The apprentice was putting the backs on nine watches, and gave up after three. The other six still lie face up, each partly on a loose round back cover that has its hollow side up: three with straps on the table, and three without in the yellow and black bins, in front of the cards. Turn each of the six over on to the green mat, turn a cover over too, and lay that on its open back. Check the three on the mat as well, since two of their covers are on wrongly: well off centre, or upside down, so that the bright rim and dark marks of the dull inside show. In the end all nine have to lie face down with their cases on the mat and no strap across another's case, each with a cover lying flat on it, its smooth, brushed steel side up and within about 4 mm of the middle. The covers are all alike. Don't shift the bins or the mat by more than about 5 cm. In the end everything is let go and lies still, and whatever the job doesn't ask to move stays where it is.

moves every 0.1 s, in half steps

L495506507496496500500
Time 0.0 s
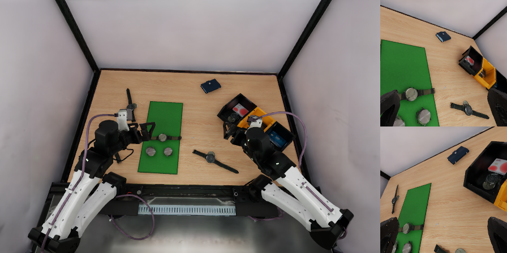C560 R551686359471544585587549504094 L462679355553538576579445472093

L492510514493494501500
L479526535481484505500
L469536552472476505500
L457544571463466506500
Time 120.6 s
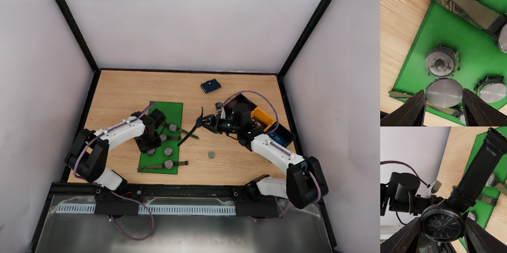C560 R514690368409528529536590526044 L461729348499600499588502548038

R454364533477472581490
R458360528479466576490
R465356522486460565490
R469350517492460555490
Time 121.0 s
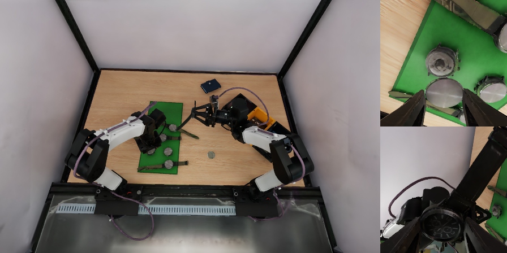C560 R508682375402504517505600508044 L461729348499600499588502548038

R481364505501464544490
R489388495506472533490
R498420488508480523490
R503440488509488515490
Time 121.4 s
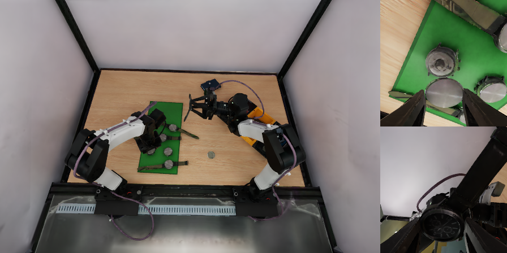C560 R505672376401491505491600503044 L461729348499600499588502548038

R504450491511492511490
R504454495512496507490
R503458497512498507490
R503460499512498507490
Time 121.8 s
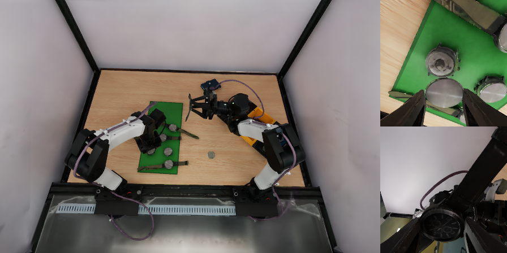C560 R505671375401489503489599504044 L461729348499600499588502548038

R503462499512500507490
R503472499509500504490
R501486498
R501492498
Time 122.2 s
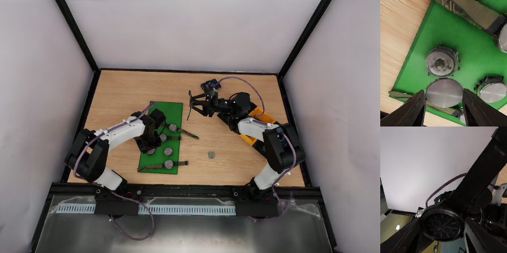C560 R506667376401487502487599508044 L461729348499600499588502548038

R502496496
R502496496
R501496498
hold
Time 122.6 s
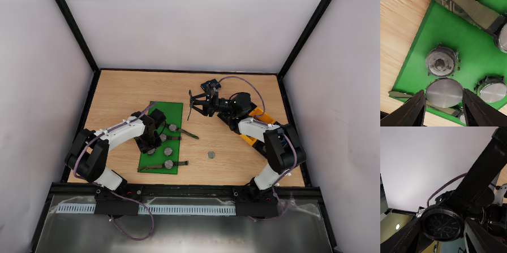C560 R506666375401486502487599509044 L461729348499600499588502548038

hold
R499506502
R499506502
hold
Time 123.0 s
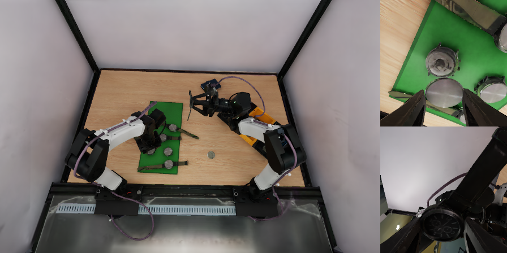C560 R506666375401487502487599508044 L461729348499600498588502548038

hold
hold
hold
L497504501
L497506503
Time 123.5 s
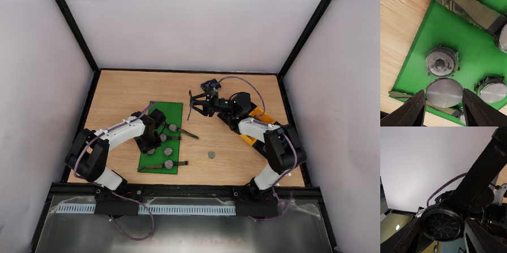C560 R506666375401487502487599508044 L461729348499600498588502548038

L493512506
L489520511
L487526516
L484532517
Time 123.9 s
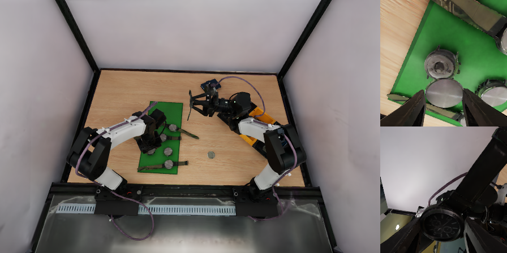C560 R506666375401487502487599508044 L461731349498600498588503548038

L482534516
L486532513
L489526511
L492522510
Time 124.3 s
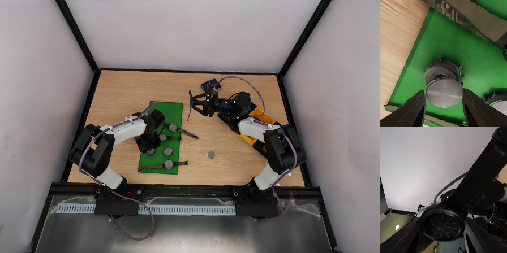C560 R506666375401487502487599508044 L460735350498600497588503548038

L491518507
L491518505
L492516503
L490514502
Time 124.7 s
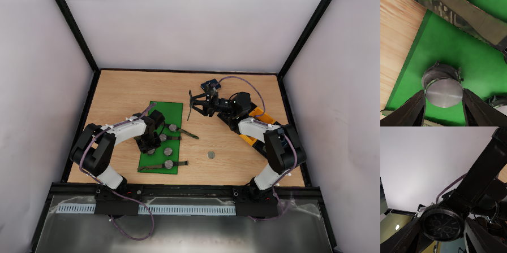C560 R506666375401487502487599508044 L460736351499600498588502547038

L490512502
L491510501
L491510501
L489510500
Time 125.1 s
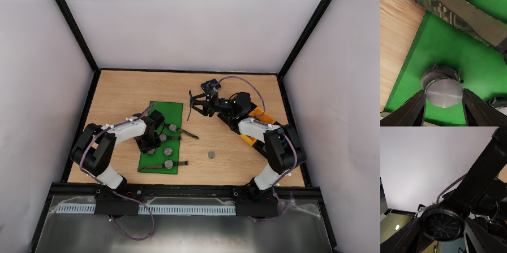C560 R506666375401487502487599508044 L460737351499600498588502547038

L491508501
L495504502
hold
hold
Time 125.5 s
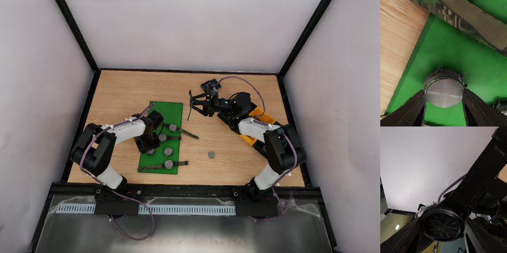C560 R506666375401487502487599508044 L459737351499600498588502548038

hold
hold
hold
L498500499499500502518
L499500497499500502518
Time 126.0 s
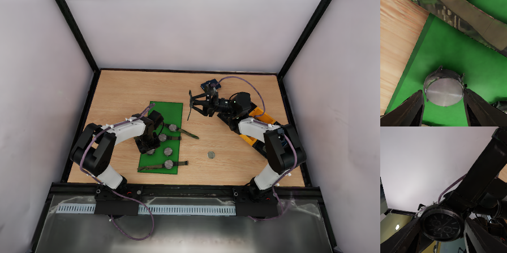C560 R506666375401487502487599508044 L459738351499600498588502547048

L498500499499500502514
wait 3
L500496500
L500492500
L500484500
L501476503
L503460503503500499500
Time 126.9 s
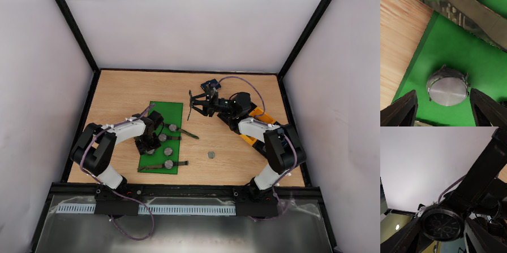C560 R506666375401487502487599508044 L458737350498600497588504547055

L508442508506502496500
L515424515515506485500
L521410517522510474500
L530408521530518459500
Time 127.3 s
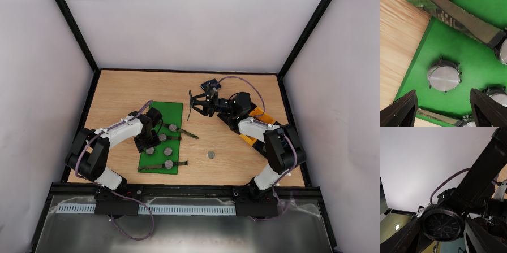C560 R506666375401487502487599508044 L459730351502600502589497545055

L541408526535526447500
L550412530543534440500
L559418531550540437500
L561422530559548438500
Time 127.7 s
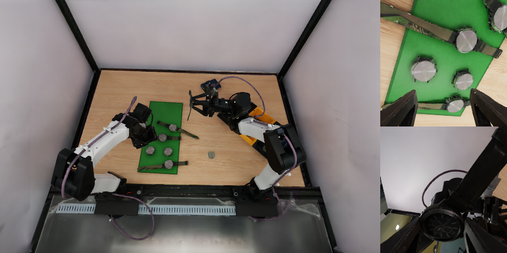C560 R506666375401487502487599508044 L462719354527595518589469532055

L566418534565552438500
L570410540574556442500
L573404544582558445500
L573398544588560450524
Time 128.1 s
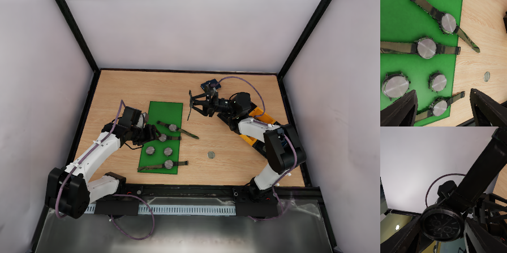C560 R506666375401487503487599508044 L468712358553578534583444502059

L571392543596562453524
L568384544603564456516
L567378541608566459500
L567372537615566464500
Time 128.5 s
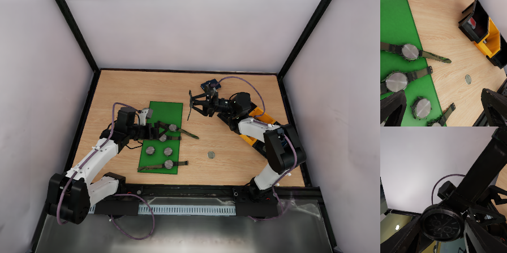C560 R506666375401487503487599508044 L475703364573553542568437461079

L565370532620566468500
L563372526622566473500
L558374522626566475500
L553372518630564479500
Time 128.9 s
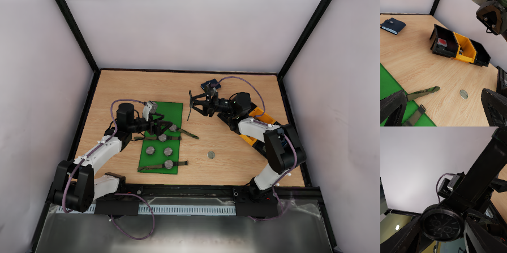C560 R506666375401487503487599508044 L483693371589526538546457422079

L550370510634564480500
L548366505640564483500
L546356504646564483500
L545358502643560484500
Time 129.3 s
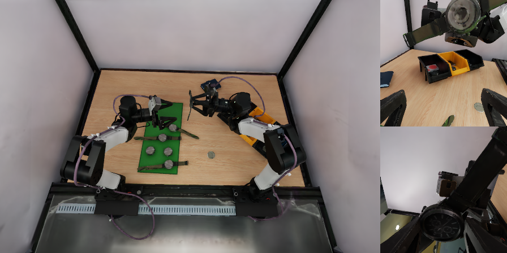C560 R506666375401487503487599508044 L491682376598504520521500402079

L544372493636556486500
L544398484613544489500
L544420477590536492500
L540444471562526496500
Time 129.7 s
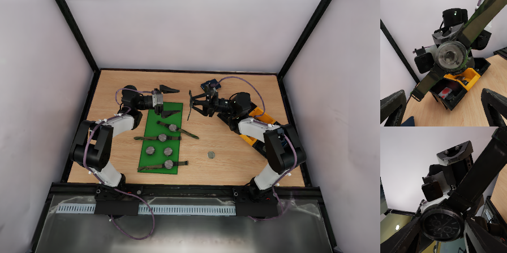C560 R506666375401487503487599508044 L496670378600494502504543410079

L533460473541518495500
L521474481526512496500
L513482486517508496500
L509482489516506498500
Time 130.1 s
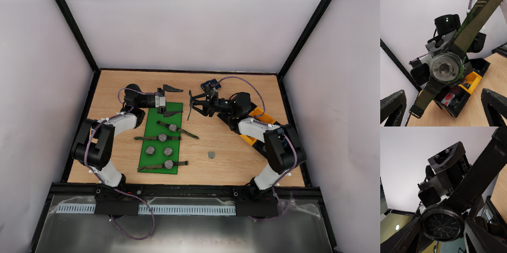C560 R506666375401487503487599508044 L499669377600494497501551414079

L507478488514506497500
L507478488514506497500
L507478488512506498500
L507478488512506498500
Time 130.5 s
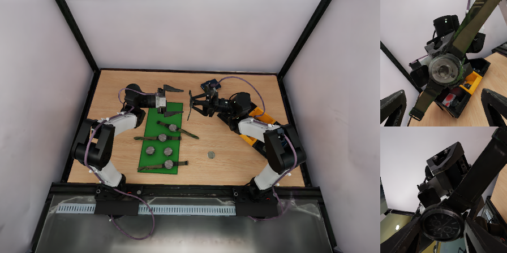C560 R506666375401487503487599508044 L499668377600494496500553415079

L504480491510506498500
L501488492505504498500
L500492496
hold
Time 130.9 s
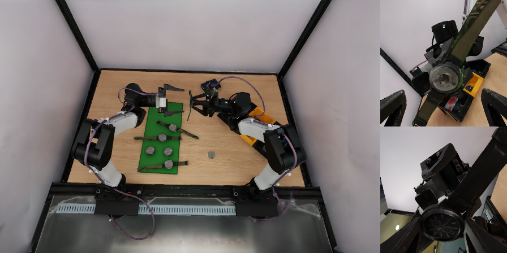C560 R506666375401487503487599508044 L500666376600493494499557418079

hold
hold
hold
L503500499
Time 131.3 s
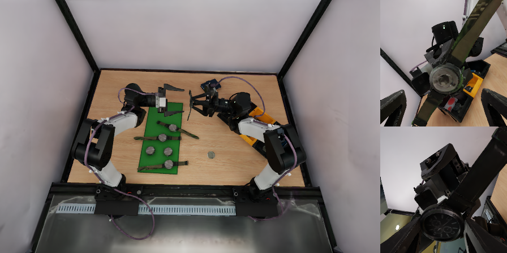C560 R506666375401487503487599508044 L500666376600493493499557418079

L507500499
L514500497
L521500496
L527500498
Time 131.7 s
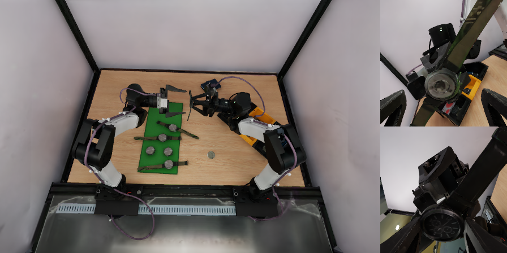C560 R506666375401487503487599508044 L502666374599493491497557418079

L532500502499494502500
L527498507500492500500
L524500510500490500500
L515500511500490500500
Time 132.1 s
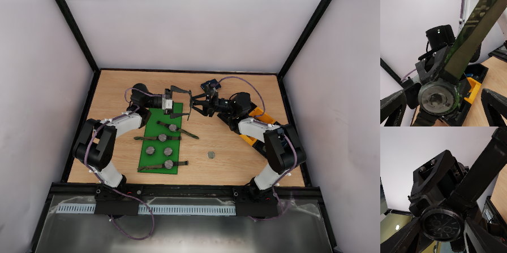C560 R506666375401487503487599508044 L507666373599493490496557418079

L510502513499492502500
L504500512499492502500
L502500512500492500500
L501502509500494500500
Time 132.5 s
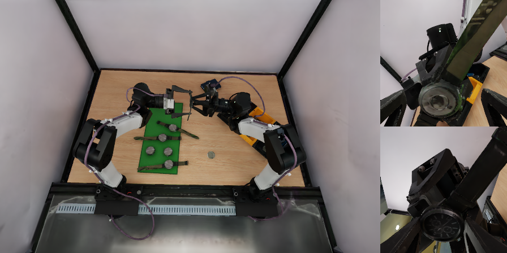C560 R506666375401487503487599508044 L508666373599493492497556417079

L501502509
L500502506
L500502504
hold
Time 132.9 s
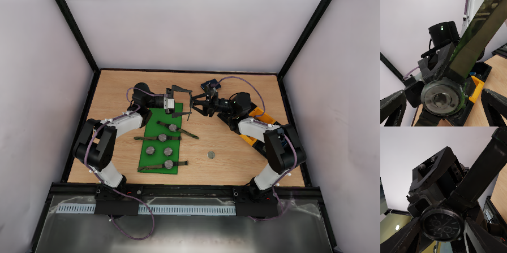C560 R506666375401487503487599508044 L508666374600493494499556417079

hold
hold
hold
hold
L499498497500500500460
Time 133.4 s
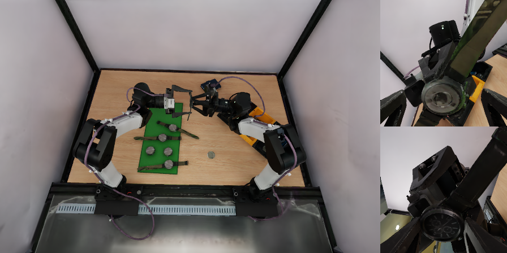C560 R506666375401487503487599508044 L508666374600493494499556417073

L499498497500500500460
L499498497500500500469
L499498497500500500492
L499498497500500500492
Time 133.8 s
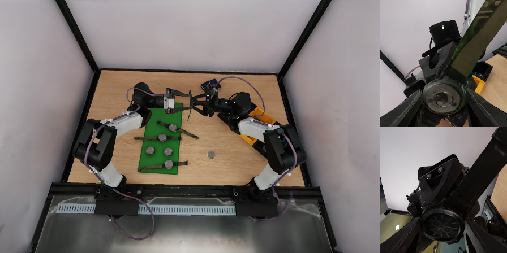C560 R506667375401487502487599508044 L508666375600493494499556417043

L499500497500500500493
R500498500499500502528
R500498500500500500528
R500498500500500500522
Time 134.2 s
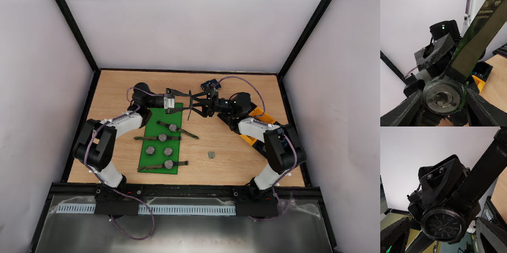C560 R506666375401487503487599509070 L508666374600493494499556417043

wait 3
R504502500 L496502500
R509502499 L494502500
R522504499 L482504501497500501490
R536506496498502499500 L472504504497498501490
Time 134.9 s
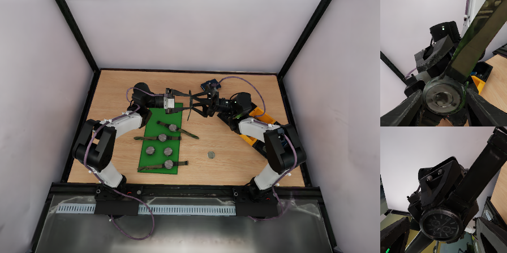C560 R507667376401487504487599508070 L507666374600493494499556417043

R547522487498508495500 L460516513485490505490
R548530474501514492500 L449524524474480506490
R543542460503524482500 L442542541455466509490
R537554459507534473500 L443556554440454514490
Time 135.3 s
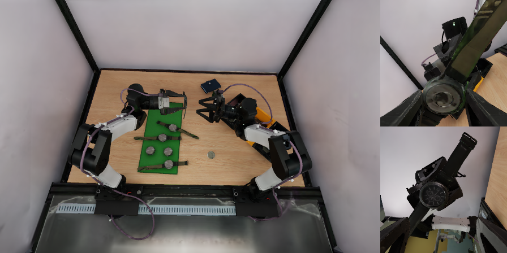C560 R514673373401492513492600505070 L501668376600496503505548413043

R534574465507540457500 L444570567428444517490
R532596470505540448500 L442580576422438521490
R531618474503534432487 L438590580418436524490
R531634467498526421487 L434598579417436528490
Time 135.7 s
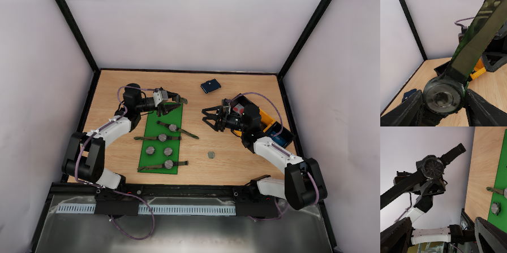C560 R519681368406511532514599509063 L494677384595511529527520406043

R534642465497514408491 L433596578418438531490
R539638458499502400500 L433584578421440532490
R540626456502484392500 L431572575427442534490
R542612452505470389500 L430580575428444537490
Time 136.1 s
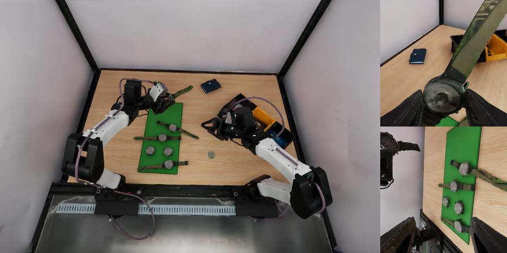C560 R523699364421551535556583506058 L485686394581537546551496414043

R546612448504452387500 L429598570424446542490
R550616443501440383500 L426606567422448545490
R555612441498424382500 L425604560425450549490
R556604439497410384500 L422598556429452550490
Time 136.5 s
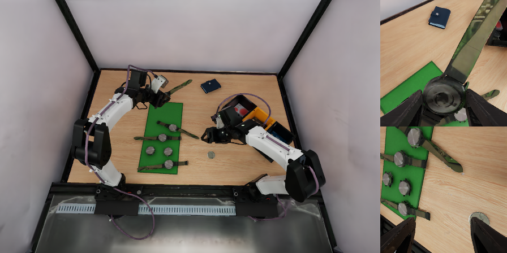C560 R527716357453586517587543525058 L477697404558568545571485432043

R556594445492406395500 L420596551430456553490
R556588450490408405500 L418596546431458556490
R548572464491426429500 L418596541432464558490
R537558474493444449500 L414596533434466559490
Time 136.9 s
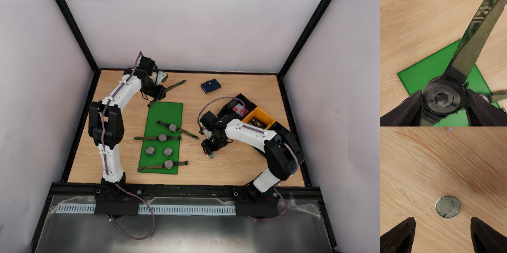C560 R532732350492600500581507558058 L469707415530590532585489449043

R522534488496466472500 L422596521438472554490
R511518494499478487500 L428596511445476548490
R504508495498488495500 L441598495457482536490
R502502494499490497500 L453598487466486525490
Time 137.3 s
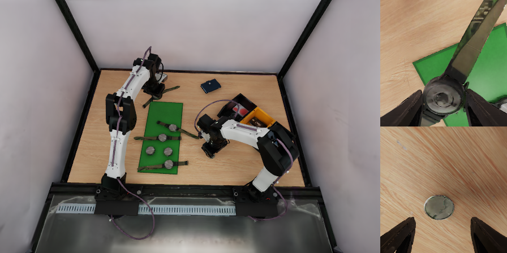C560 R534735350500600500576500565058 L463720420508599514591499458043

R501502492496492498500 L468592484477490514490
R502502490496494498500 L477584493486492507490
R500502489496494498500 L484576497490492504490
R500502489496496498500 L488568504493494501490
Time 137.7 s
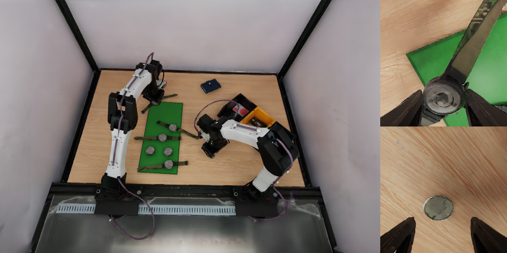C560 R534735351500600501575500566058 L460728417503600507591500459043

R500502489496496498500 L489548511497494501490
R502502490 L490540509497494501490
R504502491 L490536504496494500490
R503502493 L490534502496494500490
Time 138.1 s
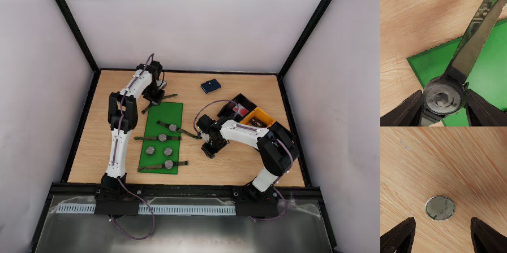C560 R534735350500600500574500567058 L460729419503600509591501460043

R503502493 L491536501493494501490
R503502493 L489534500493496501490
R502502494 L489530500494496500490
R502502496 L490520502
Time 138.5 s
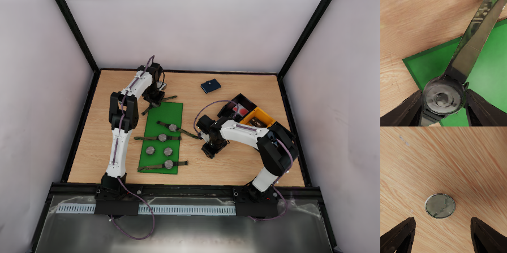C560 R535735349501600499574500567058 L460733418502600506592500461043

L492508503
hold
hold
L505498498
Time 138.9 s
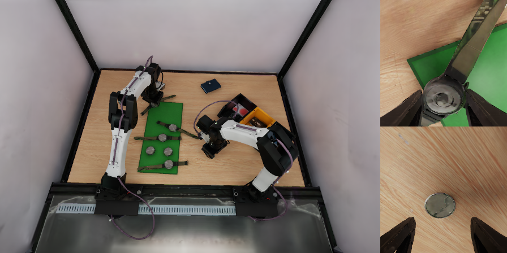C560 R535735349501600499574500567058 L458733419502600506593500462043

L505498498
L503498497
L503498497
L503498499
L503498499
hold
R500502500 L503502499
R498504499 L501506498
R498512499 L502516501
R496520500 L499526502
R494524500 L501532503
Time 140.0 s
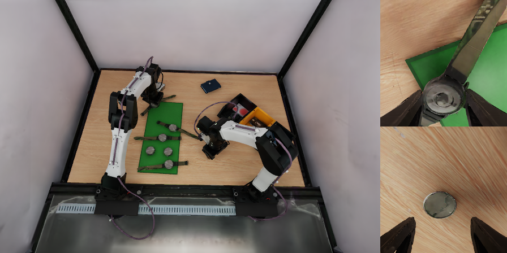C560 R536737348502600498574500567058 L458735419502600506592500462043

R490526502 L500538504
R487522505 L500534504
R486518507504500506500 L502530505
R488514508504500506500 L502520505
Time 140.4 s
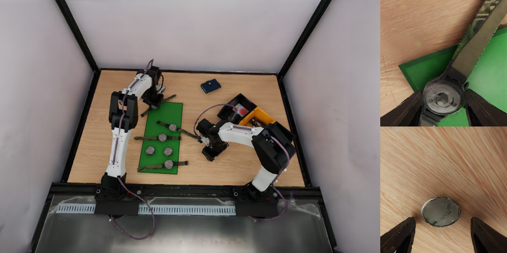C560 R536741348503600497573500568058 L458739419502600506592500462043

R488510508505502504500 L503514503
R488506508 L501512503
R490504509 L500510500
R490504509 L500510500
